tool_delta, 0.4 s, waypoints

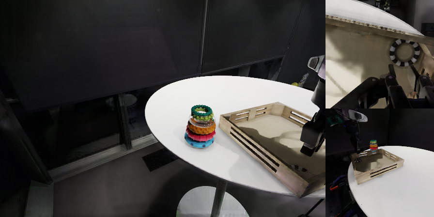R 342 276 281, 1 100 -1, -87 1 -49, 25. Camera 360, -2 48 88, 100 4 0

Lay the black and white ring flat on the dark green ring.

R510494505499499498500
